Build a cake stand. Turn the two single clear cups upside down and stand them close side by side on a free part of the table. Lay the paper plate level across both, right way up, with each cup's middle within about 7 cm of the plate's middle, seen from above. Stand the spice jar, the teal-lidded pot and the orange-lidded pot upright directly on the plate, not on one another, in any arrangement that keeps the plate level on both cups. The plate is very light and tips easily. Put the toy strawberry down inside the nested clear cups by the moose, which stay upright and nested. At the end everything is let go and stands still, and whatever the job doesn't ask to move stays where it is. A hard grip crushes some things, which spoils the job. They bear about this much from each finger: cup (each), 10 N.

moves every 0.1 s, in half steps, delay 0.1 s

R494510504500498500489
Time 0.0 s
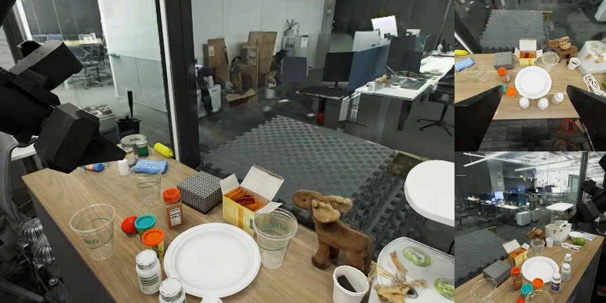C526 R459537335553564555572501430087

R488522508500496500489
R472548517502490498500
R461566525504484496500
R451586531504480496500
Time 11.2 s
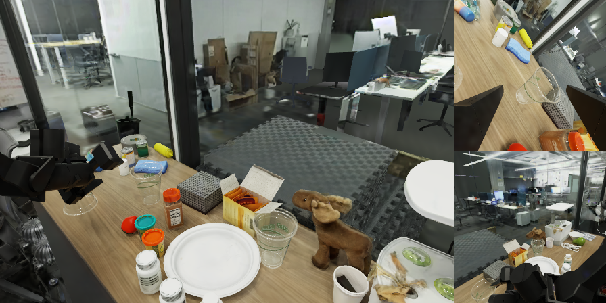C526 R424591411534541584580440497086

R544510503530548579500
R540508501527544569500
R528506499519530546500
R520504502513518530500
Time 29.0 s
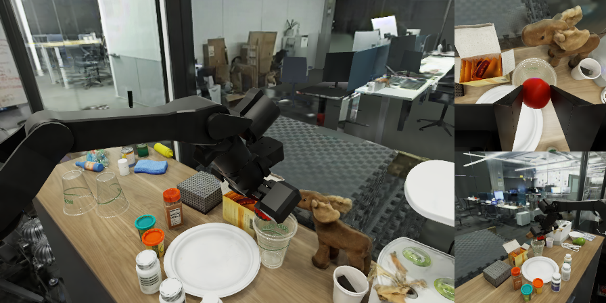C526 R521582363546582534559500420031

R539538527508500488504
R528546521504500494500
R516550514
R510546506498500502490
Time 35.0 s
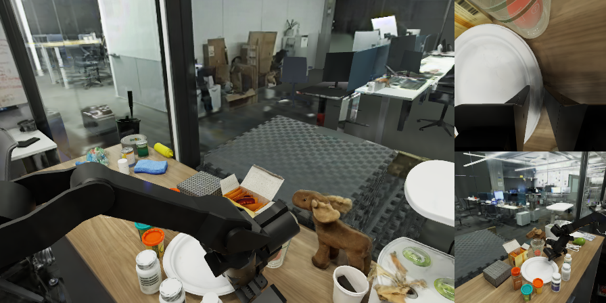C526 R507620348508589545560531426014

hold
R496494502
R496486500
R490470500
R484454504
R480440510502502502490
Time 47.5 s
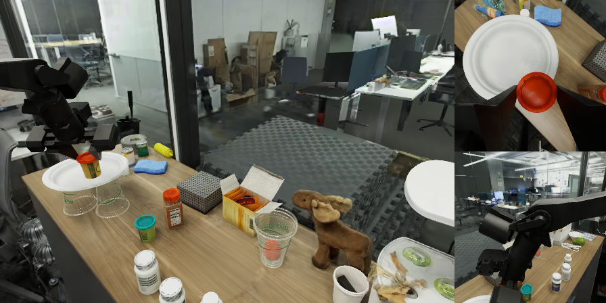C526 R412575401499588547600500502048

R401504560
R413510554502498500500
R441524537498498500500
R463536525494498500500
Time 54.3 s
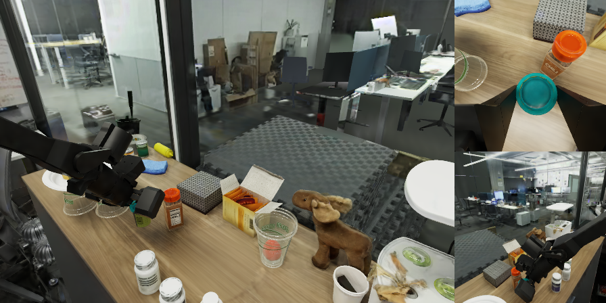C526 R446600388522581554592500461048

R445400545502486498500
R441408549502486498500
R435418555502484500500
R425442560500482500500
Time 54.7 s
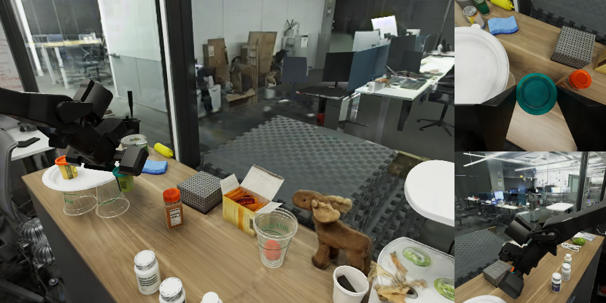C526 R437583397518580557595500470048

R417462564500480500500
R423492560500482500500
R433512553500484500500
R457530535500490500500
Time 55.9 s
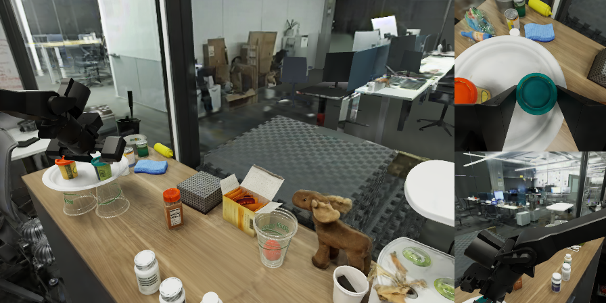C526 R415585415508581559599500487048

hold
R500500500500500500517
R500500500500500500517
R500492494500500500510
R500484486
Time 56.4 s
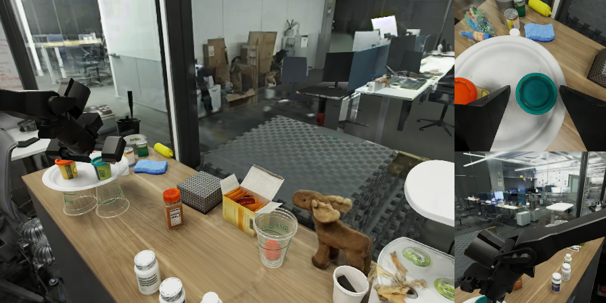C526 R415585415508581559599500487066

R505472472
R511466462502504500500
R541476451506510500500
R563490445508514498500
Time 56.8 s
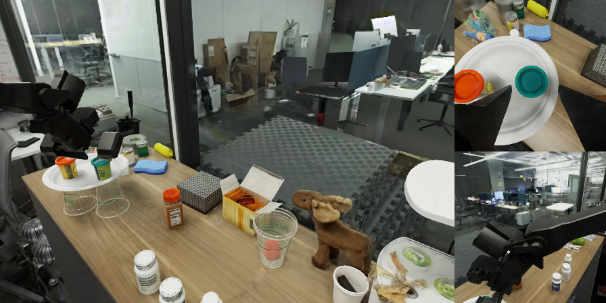C526 R416580410508580559599500487064

R595512446510522498494
R611524448512526498494
R619532448514528496500
R619532446514528496500
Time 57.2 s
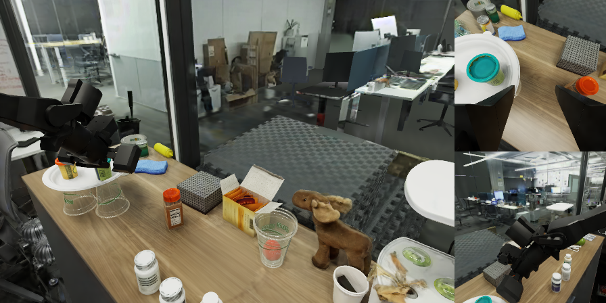C526 R436582398519575563596500471056

R607528452514524496500
R595524456512522496500
R563516473508516496500
R542510481504510498500
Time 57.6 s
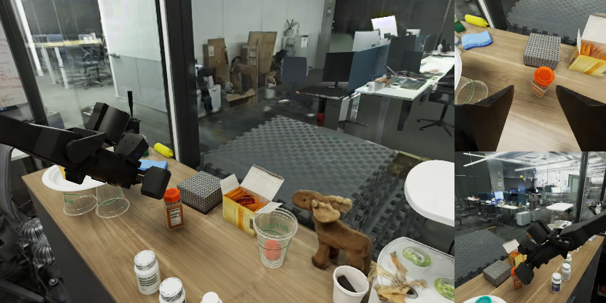C526 R456587388532568565590500456057

R518506494
R506502498
hold
hold
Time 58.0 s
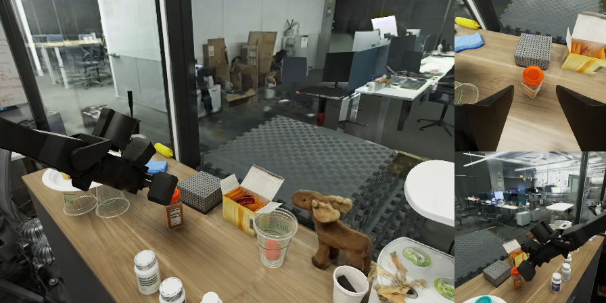C526 R459588387535568565588500453057

hold
hold
R504506506
R506512510
R512528520
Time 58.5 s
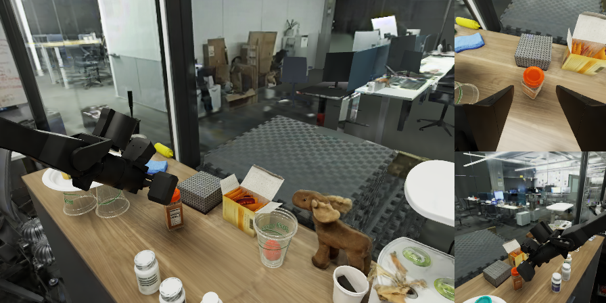C526 R459588387535567565588500453057

R517534530
R519540536
R519540538502500498500
R517532532
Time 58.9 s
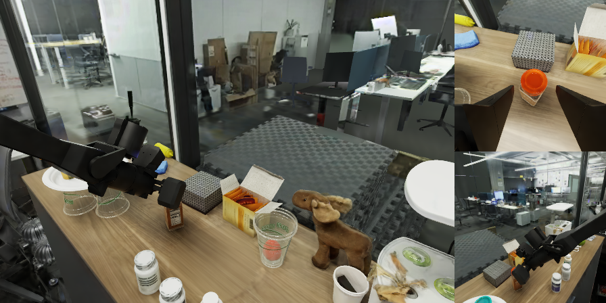C526 R463596393535567565588500453057

R513526526
R508514518
R506510510
R504504504500500500478
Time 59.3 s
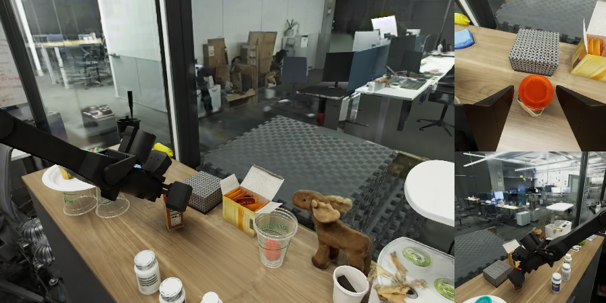C526 R465601397535567566588500453057

R502502502500500500478
R500500502500500500491
R500500500500500500495
R500500500500500500495
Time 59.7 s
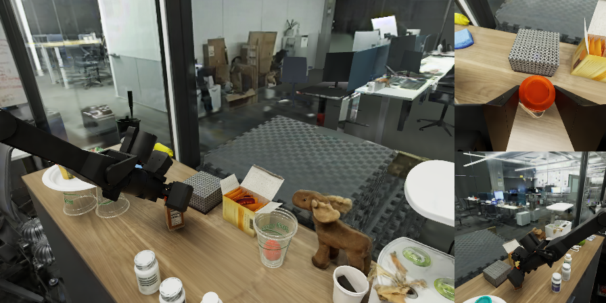C526 R465601398535567566588500453041

R500502500500500500495
R500500500500500500505
R498490500
R500480498
R500448500
R498422502
R498396500
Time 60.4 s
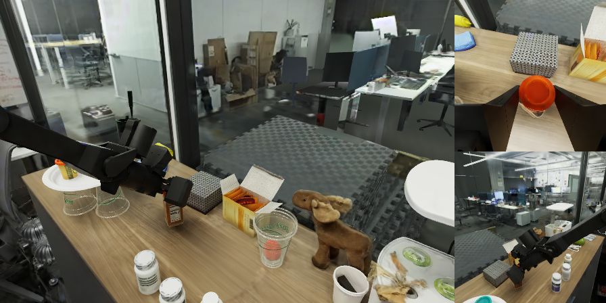C526 R465595398535568565588500453041

R498378500502498500500
R496368500500496500500
R494364500
R490368500500496500500
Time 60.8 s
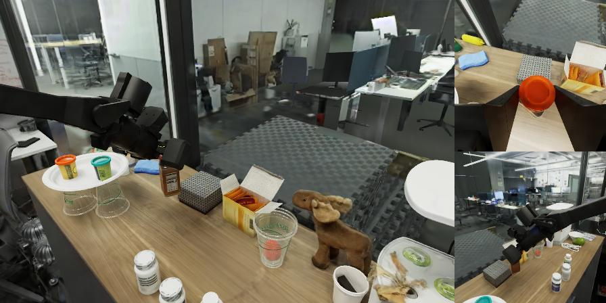C526 R465571399534568566589500454041

R486372502502494500500
R464396511502490498500
R444422519502488498500
R413458534504484500500
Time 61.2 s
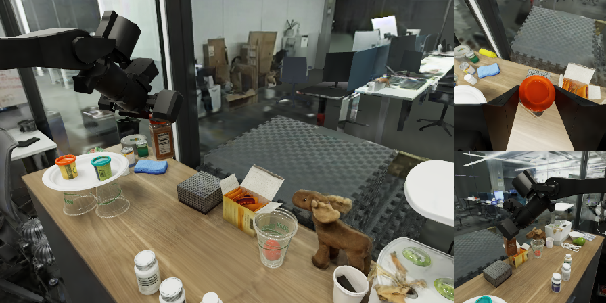C526 R460548401531567568591500459041

R397478542506482498500
R383492550506478498500
R379498551506478498500
R379496549506478500500
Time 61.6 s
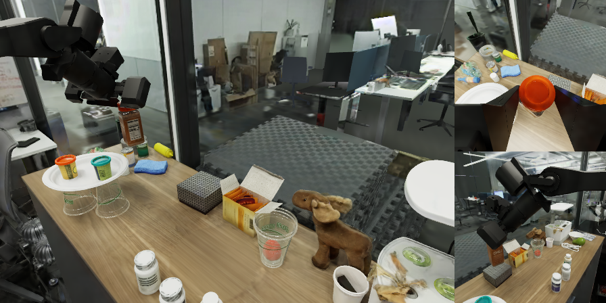C526 R439544410522564574596500472041

R379498551506480500500
R383502548504480500500
R389512544502480500500
R415538534496484500500
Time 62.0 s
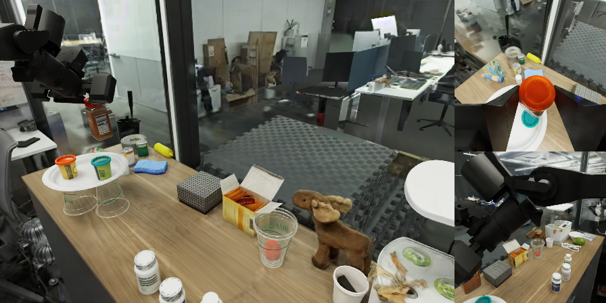C526 R414545420510562578599500487041

R437558527492486500500
R464578517490490500500
R482590508490494500500
R496582504494496500500
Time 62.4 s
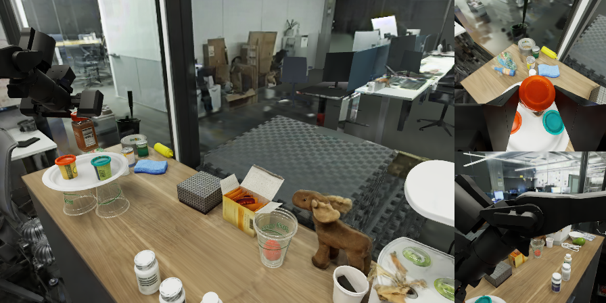C526 R403558424504566575600500495041

R498572502
R498550502
R500536502
R500518500
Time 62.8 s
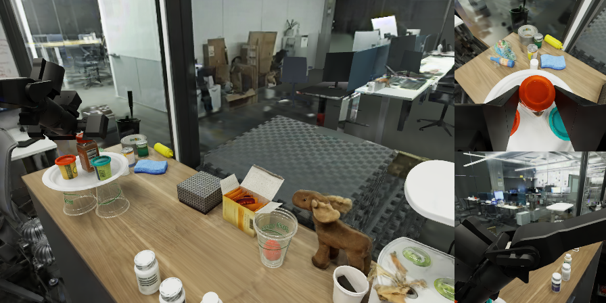C526 R403571424503568574600500497041

R500510500
hold
hold
hold
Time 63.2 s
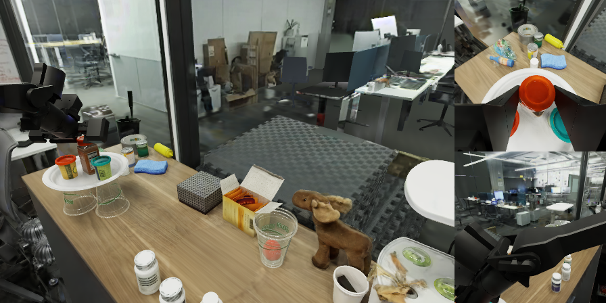C526 R403573424503567574600500497041

hold
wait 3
R500496500500500500517
R500498500500500500517
R498494494500500500511
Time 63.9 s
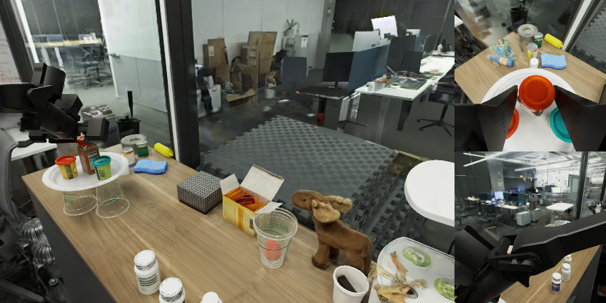C526 R403573424503567574600500496054

R502490488
R499478474
R499470462
R499464450
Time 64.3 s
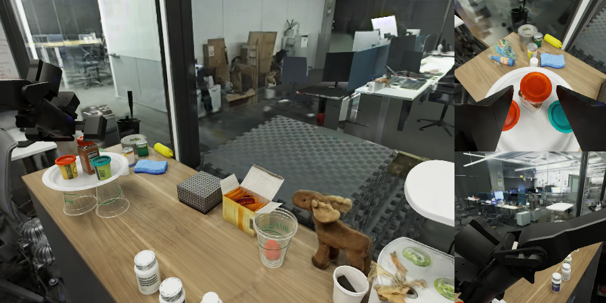C526 R403570421503567574600500496058

R499460442
R497466442
R499468446
R499478462
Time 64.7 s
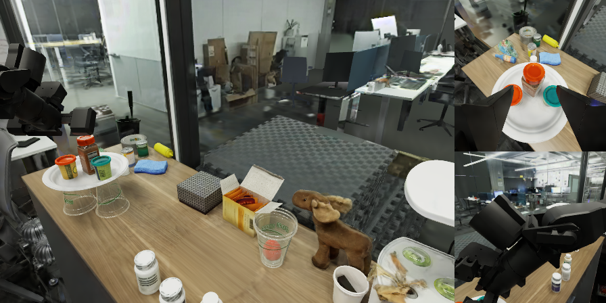C526 R402562410503567574600500496058

R500486476
R500496490
R500498496
hold
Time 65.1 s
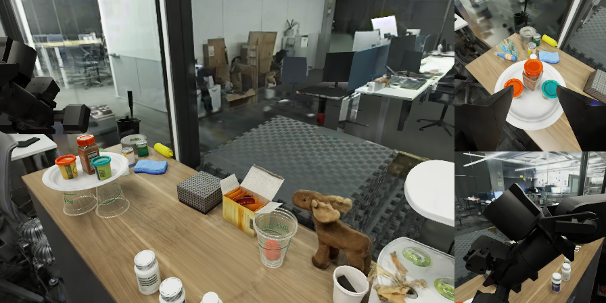C526 R402560406503567574600500496058

hold
hold
hold
hold
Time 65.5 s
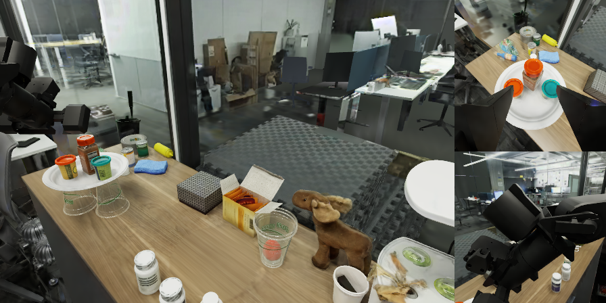C526 R402560406503567574600500496058

hold
hold
hold
hold
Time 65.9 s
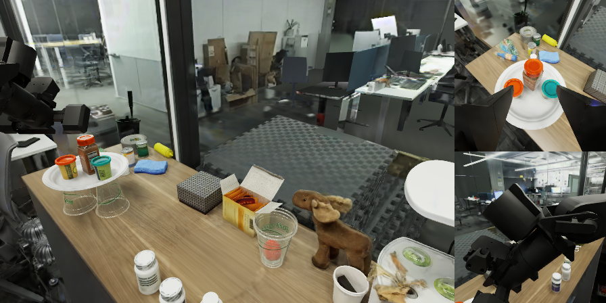C526 R402560406503567574600500496058

hold
hold
hold
hold
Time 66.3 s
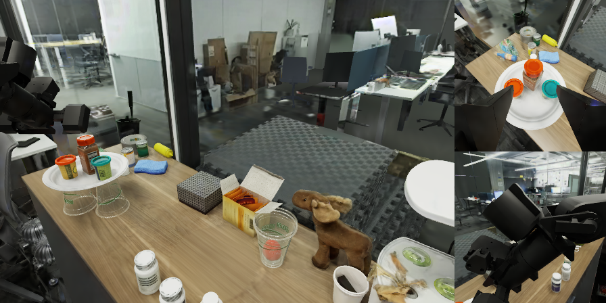C526 R402559406503567574600500496058

done
